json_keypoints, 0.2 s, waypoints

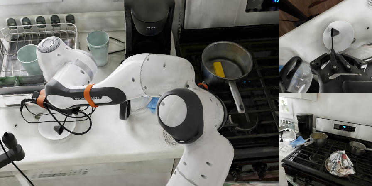R 488 343 77, 0 -1 -100, 28 96 0, 2. Camera -202 42 1183, 58 4 -82, 7 -100 0
{"arm": {"points": [487.8, 343.8, 196.6, 485.0, 332.6, 76.7, 491.0, 353.8, 76.6]}}

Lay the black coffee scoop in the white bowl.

{"arm": {"points": [483.5, 358.0, 178.8, 482.8, 349.1, 58.7, 488.3, 368.3, 59.0]}}
